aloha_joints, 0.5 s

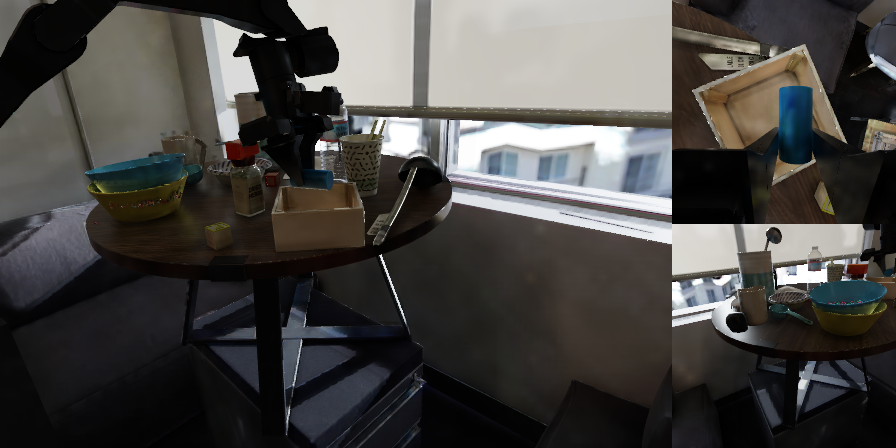R joints -20 139 132 -79 18 54, 435 -218 96, -4 -31 -95, -96 -23 12, 24. Camera -6 -608 253, 74 56 -38, 59 -81 -5
[-0.356, 2.421, 2.298, -1.379, 0.314, 0.947, 0.28]

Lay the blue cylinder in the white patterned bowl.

[-0.320, 2.401, 2.278, -1.341, 0.304, 0.885, 0.00]
